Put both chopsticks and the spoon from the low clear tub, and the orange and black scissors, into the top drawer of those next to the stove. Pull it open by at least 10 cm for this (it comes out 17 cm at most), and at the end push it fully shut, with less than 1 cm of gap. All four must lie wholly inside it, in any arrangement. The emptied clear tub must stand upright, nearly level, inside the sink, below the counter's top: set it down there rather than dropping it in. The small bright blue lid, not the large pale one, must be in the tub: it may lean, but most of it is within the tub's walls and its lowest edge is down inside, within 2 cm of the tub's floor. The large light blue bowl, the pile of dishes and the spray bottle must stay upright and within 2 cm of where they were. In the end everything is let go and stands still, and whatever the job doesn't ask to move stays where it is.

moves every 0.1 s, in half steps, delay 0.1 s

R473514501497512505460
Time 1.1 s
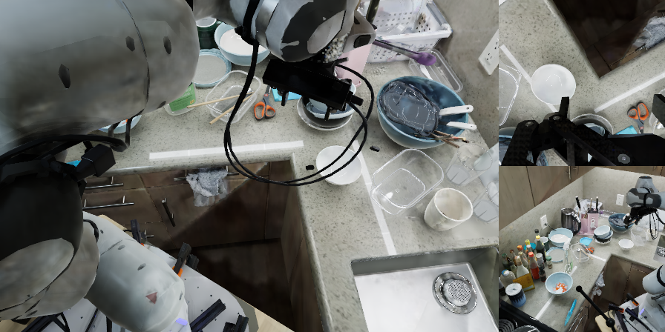C557 R526639373501600504409499542089e441557285

R446526502492524512460
R422538505491534518460
R408542508489538519460
R403542507488540521460
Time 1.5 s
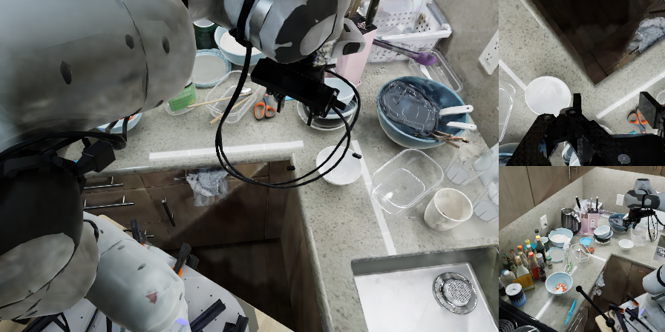C557 R519643373496600501414496551061e441557285

R403540505488540521460
R406540504488542521460
R406538504488542521464
R406540504487542520474
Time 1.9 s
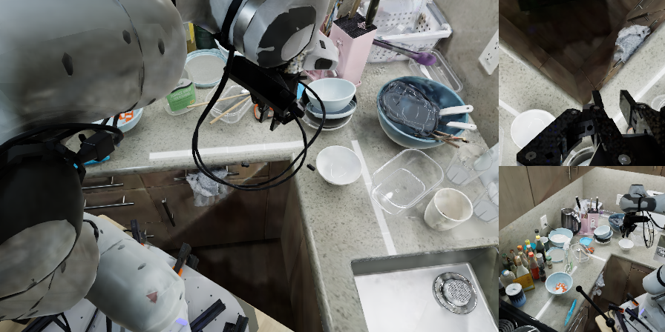C557 R506650375485599497427491567021e440557286

R404540503487542520484
R404540503487542520494
R404540503487542520500
R404538503487542520500
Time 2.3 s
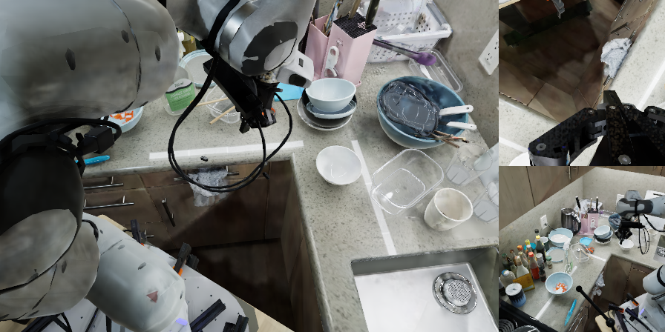C557 R490657376473596494445490583000e439557287

R404538503487542520500
R404538503488542521500
R406540504488542521500
R407540505488544518500
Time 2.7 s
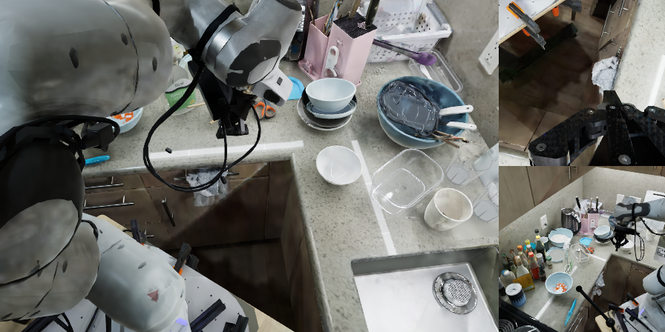C557 R478663376463593494461490592000e439557287

R408540508488544518500
R408542508489544517500
R410542509489544517500
R411542508489544517500
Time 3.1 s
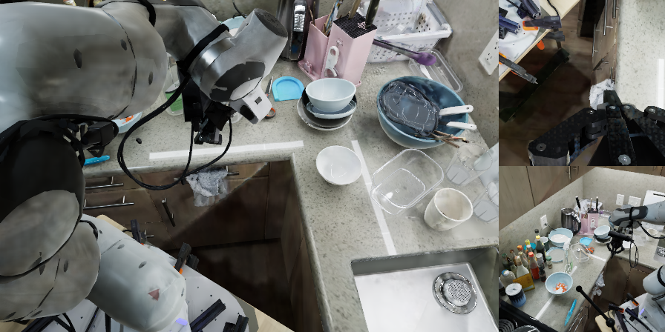C557 R464669377452588497482494598000e438557288

R409540506489544517500
R409540506489544517500
R409540506489542517500
R410540505489542517500
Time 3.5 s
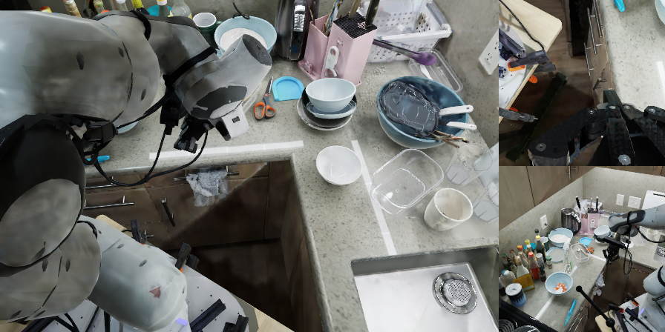C557 R451676379443582502503499600000e438557288

R412540506487544515500
R412540506486544517500
R412540506486544517500
R413542504486544517500
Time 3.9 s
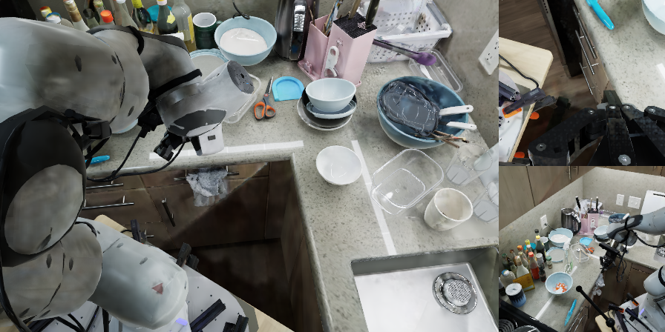C557 R437682380437577510523507597000e437557288

R415544505486542517500
R416546504486542517500
R416546504484542516500
R417548502484542516500
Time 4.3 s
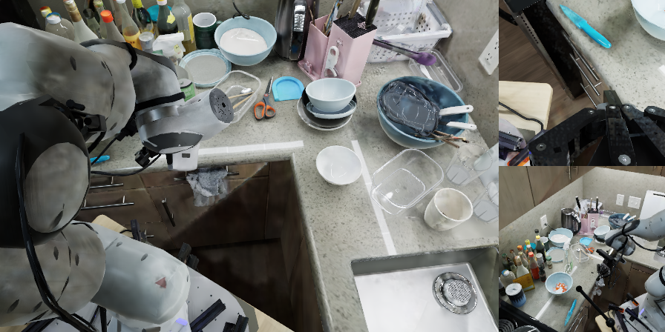C557 R423688381432571519541515590000e437557289

R416550499483542518500
R418550496483542518500
R421552493483542518500
R423554489484540516500
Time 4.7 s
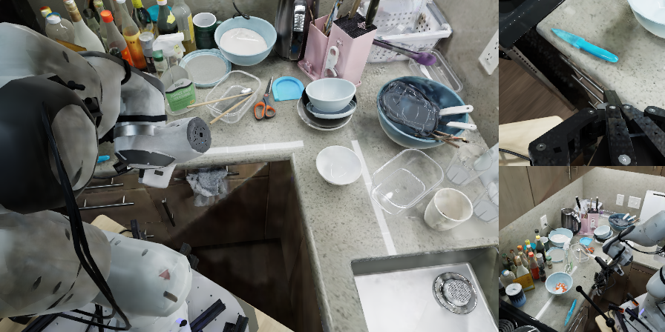C557 R410694381430565529557527578000e437557294

R423556485486538517500
R426562484486538517500
R428566485487538515500
R432572490489532512500
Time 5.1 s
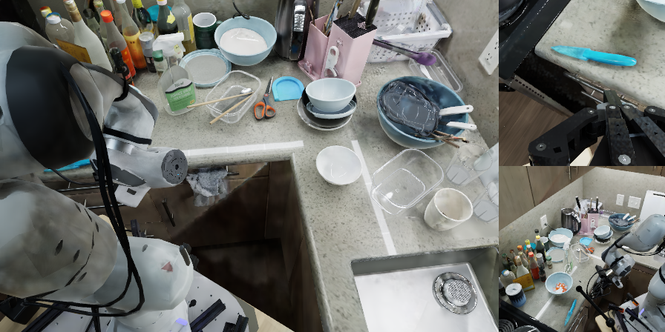C557 R397701379430560540568538562000e436558302

R434578494492528512500
R437582504499516509500
R436586513504508505500
R443590520508504503500
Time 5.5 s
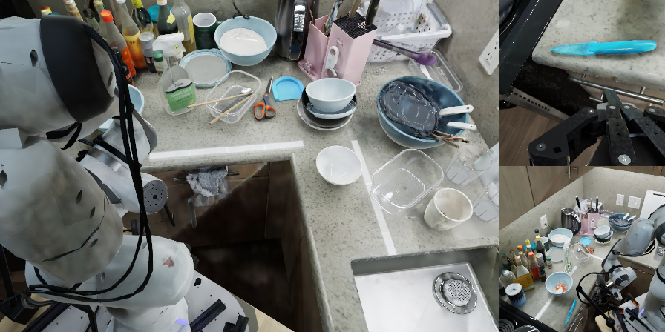C557 R388711376433557547573544552000e436561316

R449586521508502503500
R458578520506502502500
R473558518
R481546518
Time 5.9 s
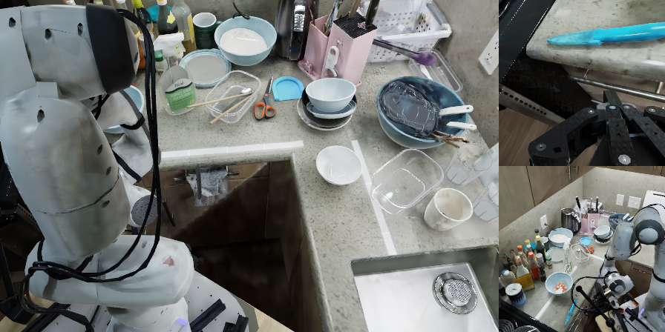C557 R381722377432554549573543553000e436569335

R483536518506502499500
R483530518507502500500
R486528514507502500500
R488526514
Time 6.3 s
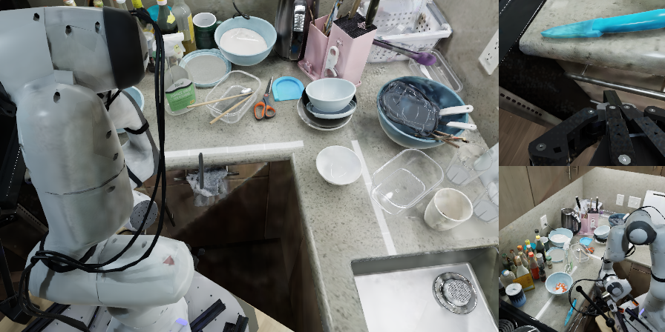C557 R379726378432554550573543553000e437574342

R491526513
R490524515
R490522515506502499500
R491518513e508524527
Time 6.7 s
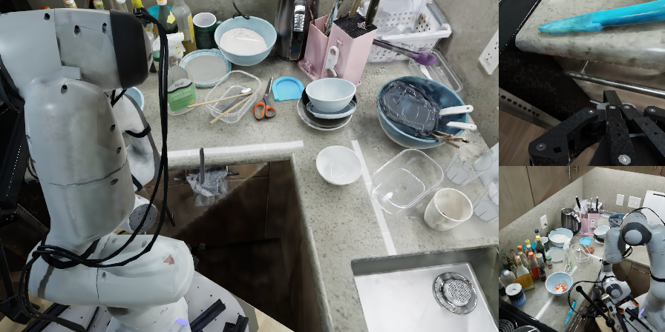C557 R377729378432553551573542554000e436577346

R495512511e508518520
R498508511
R499504512
R498500511
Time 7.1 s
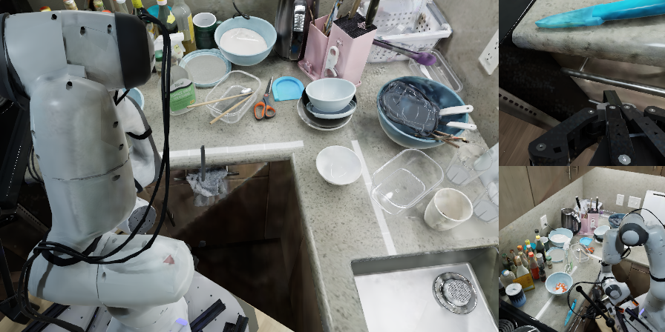C557 R377731378432553551573541554000e437579348

R498498511
R499498509
R499500504
hold
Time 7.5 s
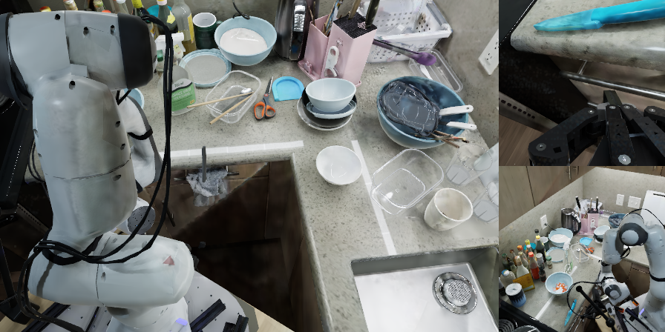C557 R376731380433552552574541554000e437580349

hold
hold
hold
hold
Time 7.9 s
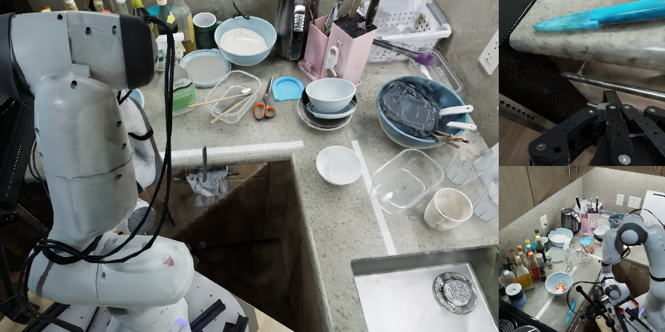C557 R376731380433552552574541554000e437580349

hold
R474500517503500499500
R449500533504500501500
R447502532
R444516530507498500500
R449530529508496498500
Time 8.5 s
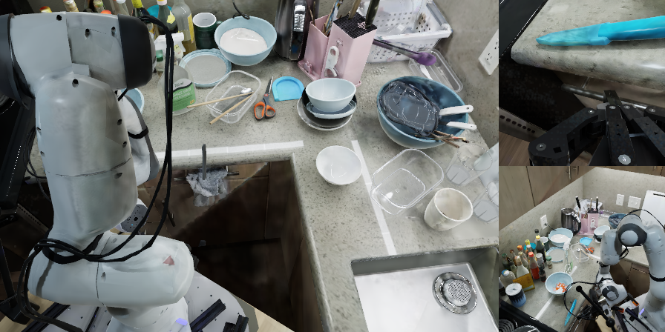C557 R370730385433549555574540555000e436582351

R456534526506498499500
R459536525
R469532520e498538532
R476528518e501532527
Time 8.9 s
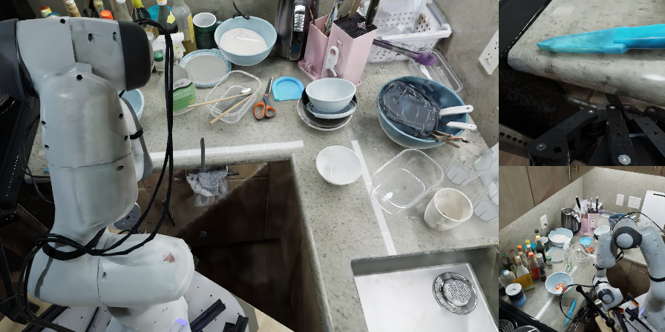C557 R365733388432548556574538556000e434586354

R482522512
R489518509
R494514506
R498510503
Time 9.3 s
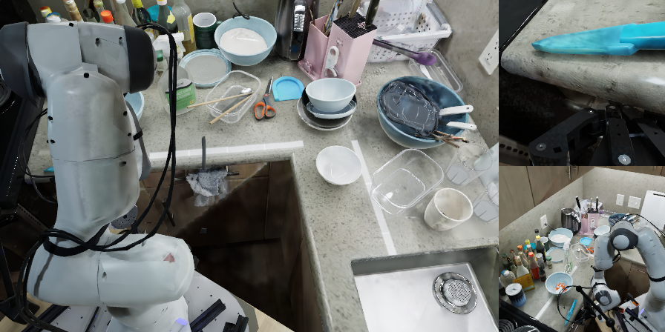C557 R362735390432547556573538556000e434590357

R499508497495498497500
R501508491493498496500
R502508487489498495500e513498499
R503506485486500496500e514494497
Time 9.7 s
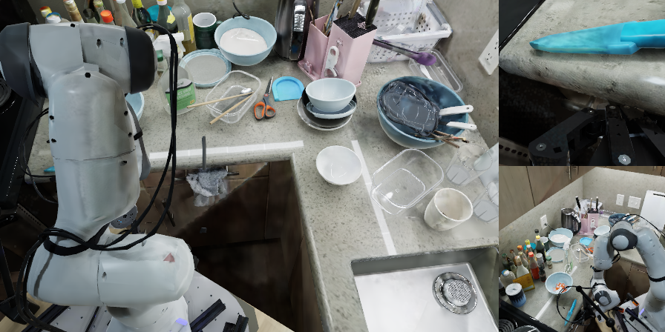C557 R362736390432548556573538556000e434590358

R505506482483500493500
R507506478480502494500
R507506471476502493500
R508506462470502492500
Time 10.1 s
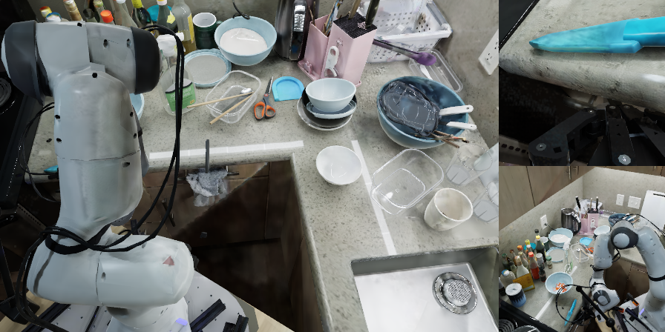C557 R361737390434552554575540553000e436590358

R511506452465502488500
R510508442460500488500
R512508431457502485500
R514508425455504484500
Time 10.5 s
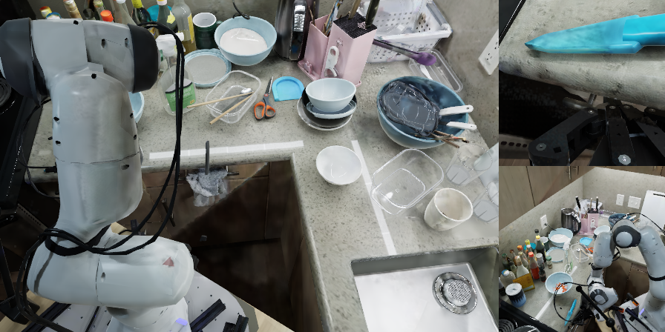C557 R362737387437561548577544546000e436587356

R515508416453504483500
R516508412452504482500e452468463
R515508409453504480500e443468459
R516508412458504479500
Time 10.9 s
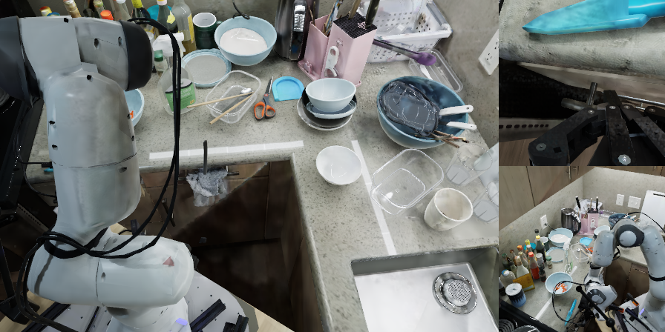C557 R363738379443574535582548533000e433584352

R516506419466504479500
R517504432473504482500
R518502445478502486500
R518500455482502488500
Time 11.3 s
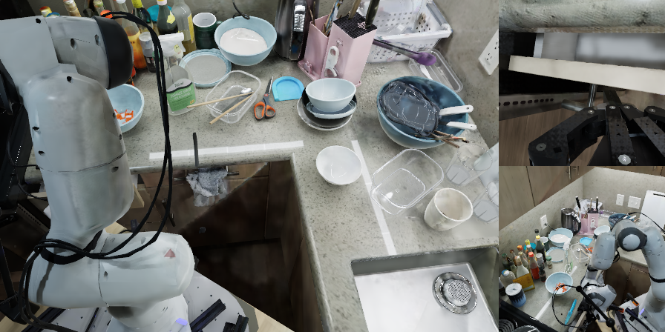C557 R363739370448582525585546526000e427582350

R518500462485502487500e455480463
R519500465486502488500e452478460
R518498462486500488500
R515494460488498489500
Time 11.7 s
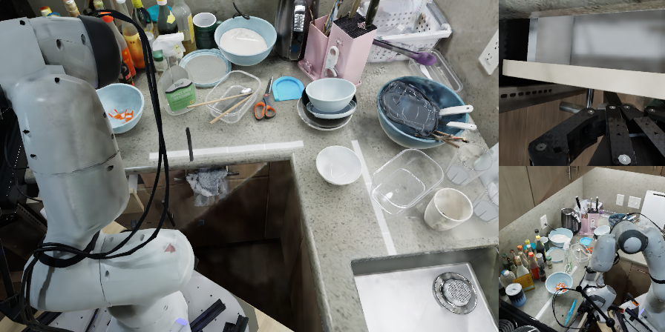C557 R363740367451584522587545522000e424582348

R517492468489498491500
R516494477493498493500e468480464
R517494482494498494500e472482467
R516492484496498495500
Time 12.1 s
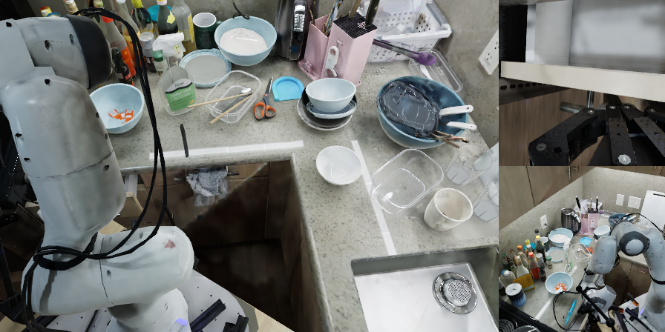C557 R363740365452586519587544520000e421581346

R514490486497498493500
R514490486
R514490486
R513492487
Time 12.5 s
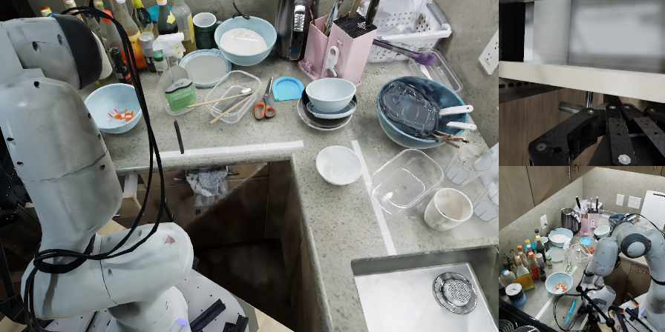C557 R364740364453587517588543520000e418580344

R511494491
R508496496
R506500499
hold
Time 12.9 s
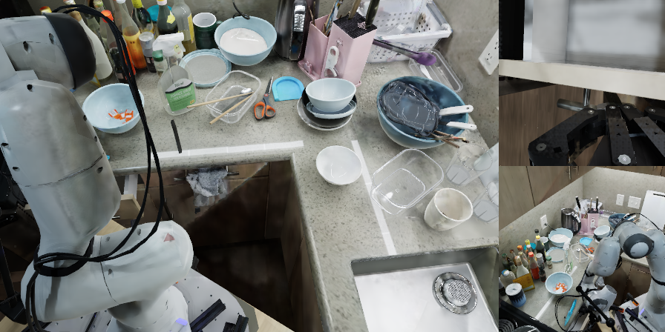C557 R365739362455588517589542520000e418578342

R499504502
R498504503
R498504503
R498504503
R498504503
R498504503
R498504503
R498504503
R516460498497500505500
R532418495494500508500
R550386505496500509500
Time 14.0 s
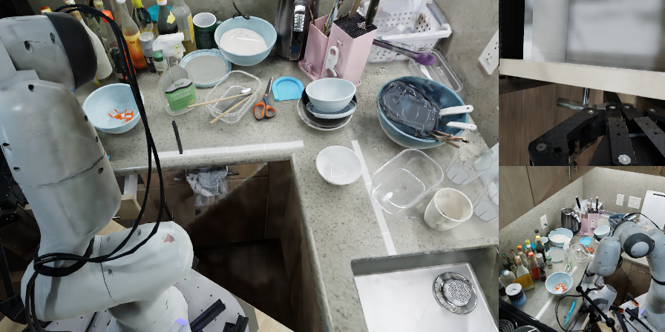C557 R366737362454587515588543520000e420577341

R563366521502502508500
R553394557506502506500
R539430579508502503500e533456433
R521464572506502502500e515482471
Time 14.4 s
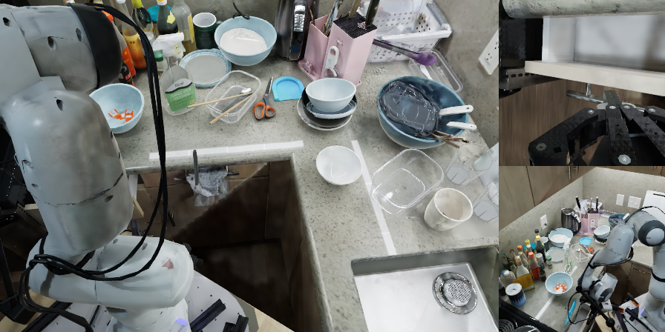C557 R372723366449585512585548520000e432569333

R496496570
R482520577
R477524574
R471554558
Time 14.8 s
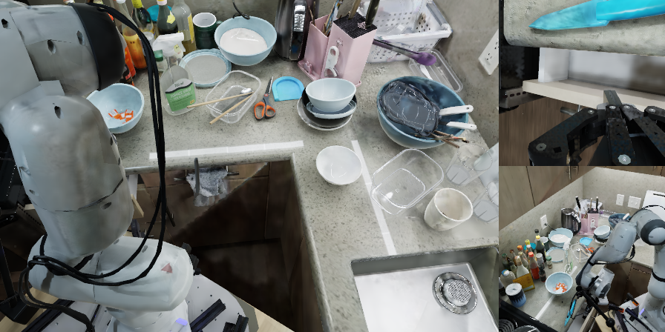C557 R374721375449585514585548521000e433568333

R467578538
R469576525
R472562517
R474540517
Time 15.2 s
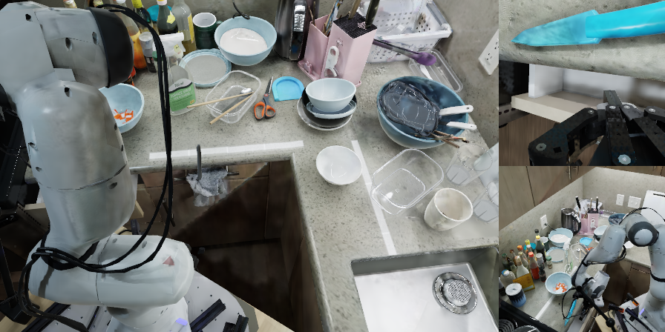C557 R372730378449585513585548520000e432575342

R480518508
R486504500
R490496479505502503500
R492490461505502503500
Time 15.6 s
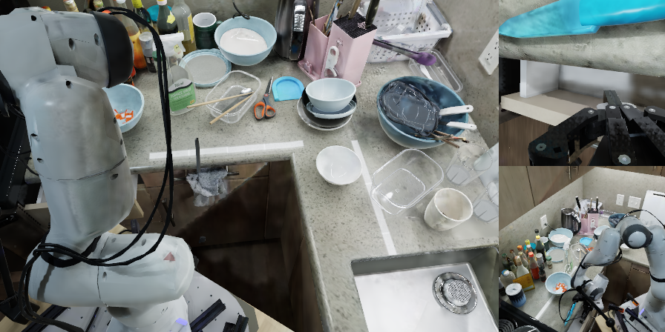C557 R371734376449586512586548519000e430578346

R497486447505500503500
R500484435
R499482437
R500482447
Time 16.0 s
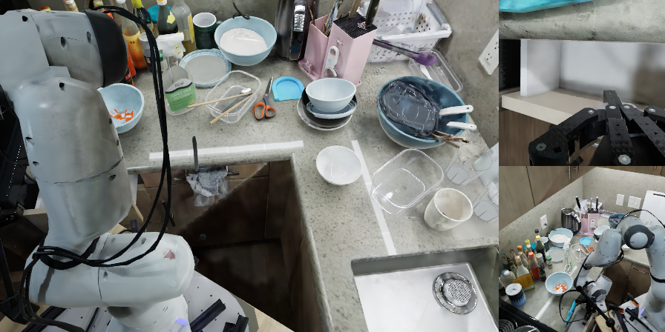C557 R371734370449585512586548519000e429577344

R496480466505500503500
R497480483508502503500
R499474494508502503500
R502470501508502503500
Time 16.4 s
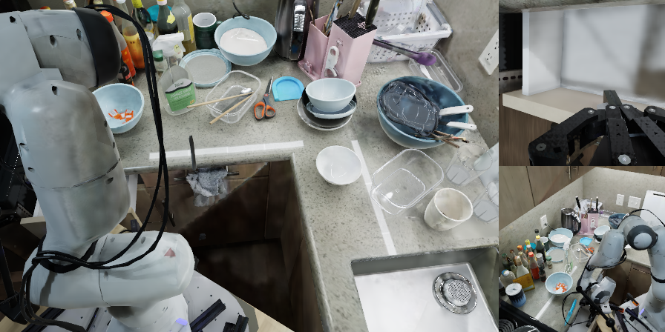C557 R372733365449586511586548519000e428574341

R518428512505500503500
R529386524502502504500
R529394529
R529418524506504499500e510440391
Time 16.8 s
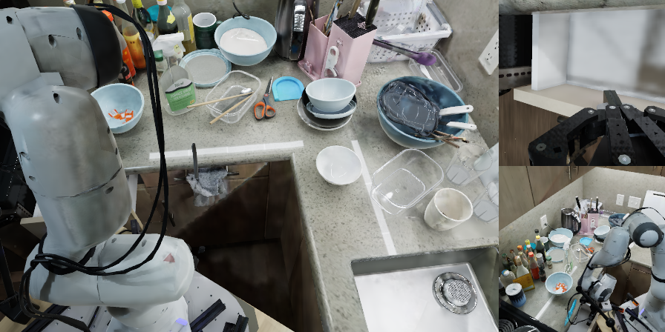C557 R373727365448585510584550519000e430571336

R522450510507504497500
R510472499
R502484501
R497486505
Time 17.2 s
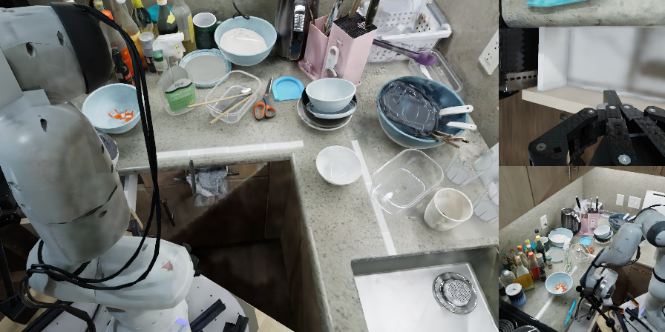C557 R377720366450586512586548519000e431565325

R494486508
R494486508
R494488506
R496492502
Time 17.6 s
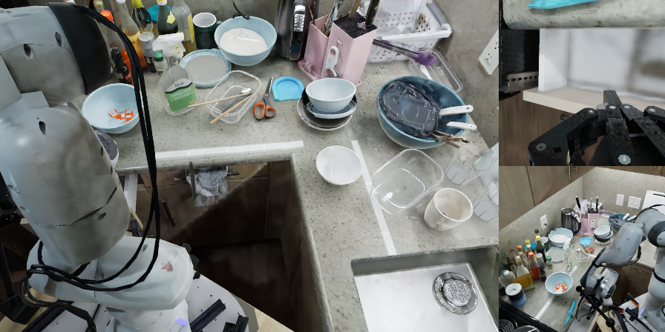C557 R376720367449585512586548519000e431564324

R497496501
hold
hold
hold
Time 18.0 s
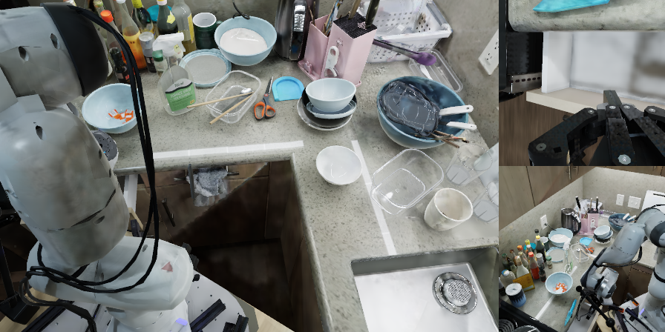C557 R376719368449585513585549519000e431564323

hold
R524480514505484496500
R547460527513468492500
R570440540517460490500
R580426542521456487500
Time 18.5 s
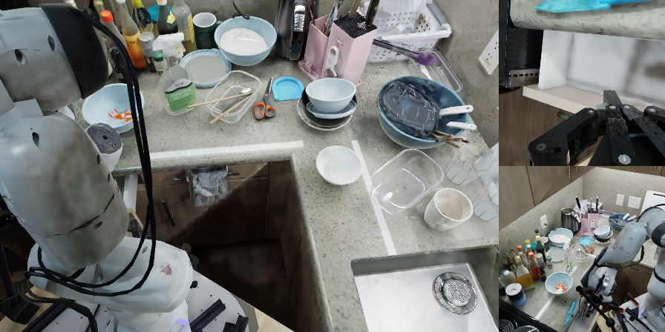C557 R379716370448585510583547529000e431562319

R584420540523454487500
R585420538523454487500
R581426540523456487500
R578432542522458488500
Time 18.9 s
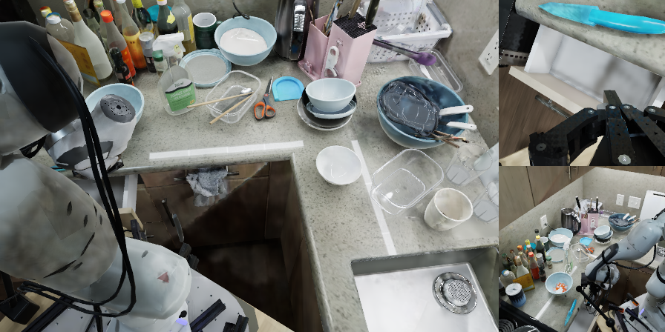C557 R391707376452588506576538553000e430559304

R574440547521456490500
R574446552523454491500
R571452560523452491534
R567454569523452494534
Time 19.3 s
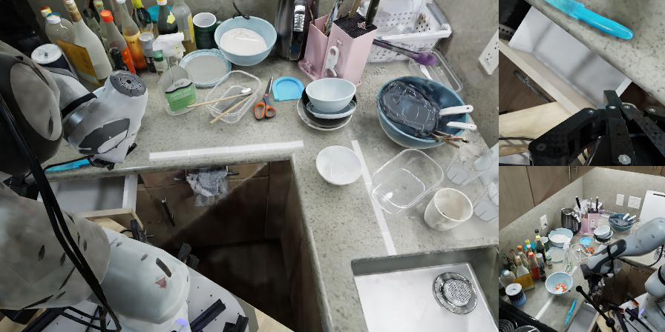C557 R403699381458591505565527571002e428558295

R564460577523452494531
R565464582524452497521
R564472584524452497512
R565480587521450497500
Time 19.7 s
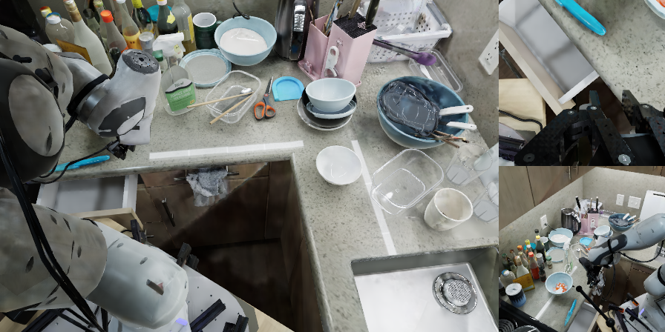C557 R415693389463593505549514586033e429558295

R564486588521450497500
R564490591520450499500
R565492594520450499500
R566492595520450499500
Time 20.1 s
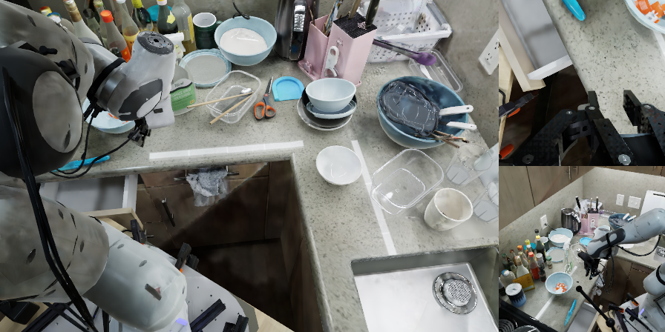C557 R427690399468594507525502597034e433558301

R566494595520450499500
R566494595520452499500
R569496594521452497500
R569496594521450497500
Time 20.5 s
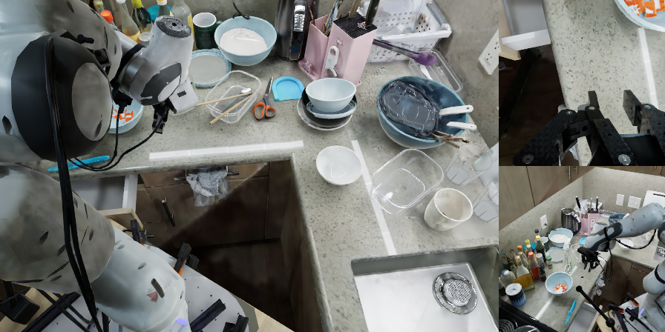C557 R436688408470595508506493600034e438559307

R571496596519450496500
R572498597519450496500
R551502578514464500500
R549504571514466500500
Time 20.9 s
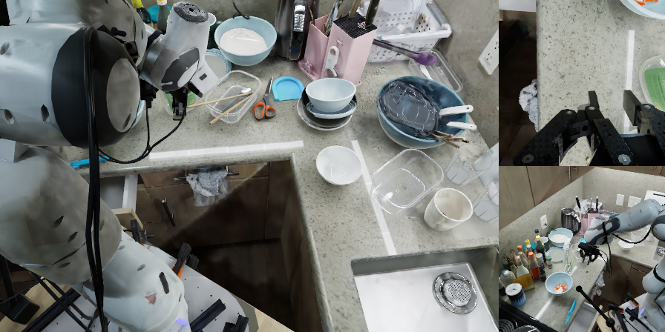C557 R447686417473596510484485597034e443560313

R546504567513468499500
R546502564514468497500
R535504555510476499500
R533506551509478501500
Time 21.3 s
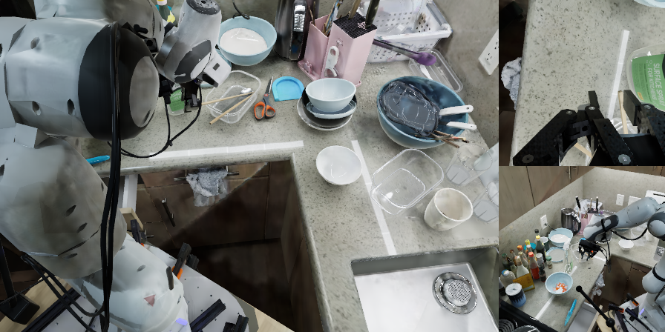C557 R453685423474596512471480594034e447561317

R531508547509478501500
R529508546509480501500
R529508543507482500500
R525508541506482502500
